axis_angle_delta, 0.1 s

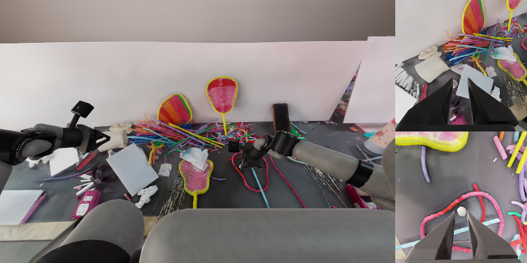R 416 -135 29, 5 27 -96, 98 -18 0, 25. L 420 394 204, 65 -31 -69, -42 -91 1, 30. Base. Camera 66 61 592, 70 0 -71, 0 -100 0

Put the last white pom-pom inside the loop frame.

right position: 0.9 1.7 4.2; rotation: 0.62 -0.72 -0.31 4.9; gripper: 2.6
left position: 0.0 0.0 0.0; gripper: 3.0
base: 0.0 0.0 0.0
